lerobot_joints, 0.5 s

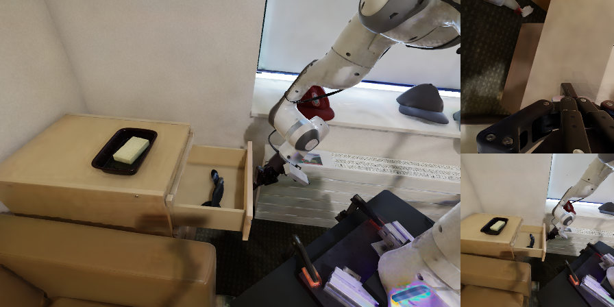R joints -29 64 13 -109 65 148 -71, 494 -18 -137, 16 64 -75, 22 72 66, 0. Camera 76 408 525, 62 -44 -65, -54 -84 6
{"j1.pos": -29.2, "j2.pos": 63.7, "j3.pos": 13.2, "j4.pos": -109.0, "j5.pos": 65.0, "j6.pos": 147.7, "j7.pos": -71.4, "grip.pos": 0}

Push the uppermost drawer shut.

{"j1.pos": -24.4, "j2.pos": 65.8, "j3.pos": 16.0, "j4.pos": -104.0, "j5.pos": 66.0, "j6.pos": 149.1, "j7.pos": -67.8, "grip.pos": 0}
